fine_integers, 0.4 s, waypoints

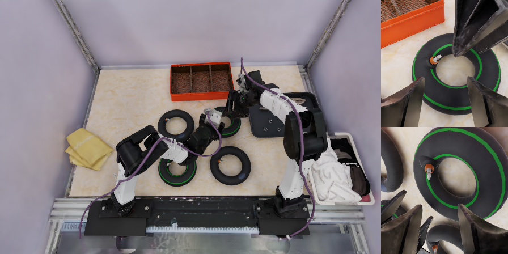R 388 -121 96, 27 51 -81, 3 -85 -52, 47. L 353 -64 90, 87 -45 -19, -46 -89 -1, 56. Camera -160 10 979, 48 4 -88, 1 -100 -4
38798,-12116,9607,-25623,572,-3702,4718,35344,-6351,8990,21499,-5408,17869,5637

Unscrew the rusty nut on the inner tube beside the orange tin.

39880,-11550,10717,-25170,541,-4018,4604,35260,-7082,9950,20778,-5418,18225,5566
